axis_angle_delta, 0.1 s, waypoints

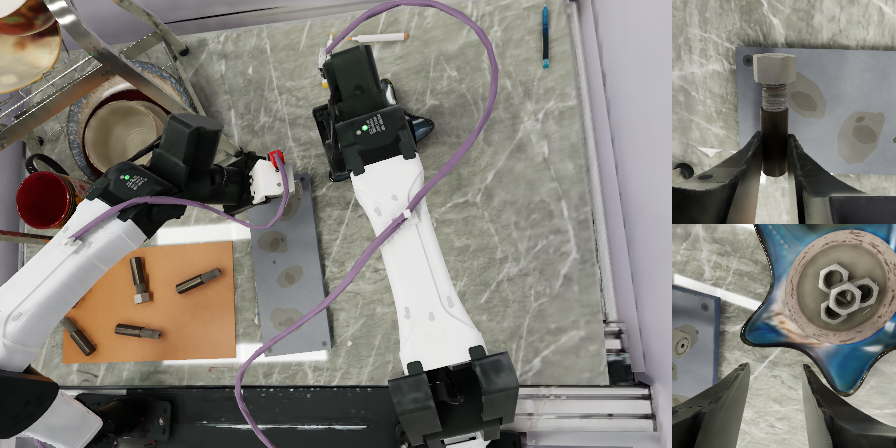R 479 -127 104, 34 28 -90, 36 -92 -15, 44. L 420 26 67, 12 -56 -82, -98 -18 -1, 20. Camera 304 -194 707, 10 15 -98, 3 -99 -14

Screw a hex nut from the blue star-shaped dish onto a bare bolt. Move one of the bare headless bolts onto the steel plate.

right position: 3.9 -2.3 -0.2; rotation: -0.57 -0.78 -0.26 9.5; gripper: 4.4
left position: -1.0 0.6 -1.8; rotation: 0.50 0.82 -0.30 2.4; gripper: 0.0
